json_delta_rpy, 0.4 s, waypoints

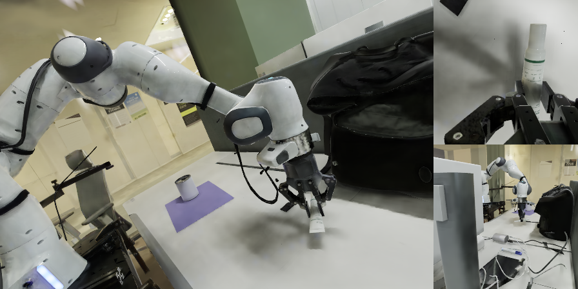R 578 -355 53, 0 0 -100, 55 -83 0, 26. Camera 197 -704 415, 48 85 -21, 76 -52 -38

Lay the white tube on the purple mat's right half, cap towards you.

{"arm": {"position": {"x": -18.1, "y": 70.8, "z": 18.0}, "rotation": {"roll": -0.1, "pitch": 0.0, "yaw": 23.8}, "grip": 0.00}}
